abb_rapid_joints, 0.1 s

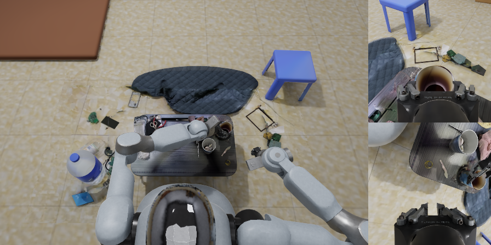R joints 60 -7 -111 130 -18 -18 -62, 352 -343 455, 35 -1 -94, 88 34 32, 19. L joints 0 -84 68 -65 -74 25 -5, 565 -243 328, 36 -61 -71, -86 -50 0, 74. Camera -16 -11 1585, 44 1 -90, 1 -100 -1
T_ROB_R: MoveAbsJ [59.6,-6.5,-110.5,130.5,-17.7,-18.1,-62.3], vmax, fine, tool0;
T_ROB_R: g_MoveTo 18.9;
T_ROB_L: MoveAbsJ [0.5,-84.1,67.9,-65.5,-73.8,25.1,-5.3], vmax, fine, tool0;
T_ROB_L: g_MoveTo 74.0;

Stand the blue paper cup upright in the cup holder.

T_ROB_R: g_MoveTo 19.4;
T_ROB_L: MoveAbsJ [0.9,-84.5,68.3,-64.5,-73.4,24.5,-4.7], vmax, fine, tool0;
T_ROB_L: g_MoveTo 68.5;
